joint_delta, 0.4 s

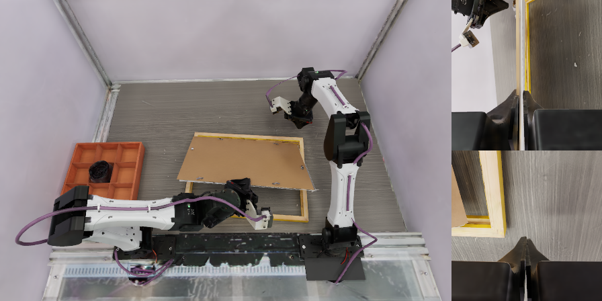R joints 5 131 115 -73 -14 -81, 444 -251 61, 0 25 -97, 100 -5 -2, 0. L joints -83 71 43 0 -27 55, 152 -34 192, 56 -71 -42, -53 7 -84, 6. Camera -172 15 954, 50 2 -87, -1 -100 -2

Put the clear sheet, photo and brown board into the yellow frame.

L502507500499500500495
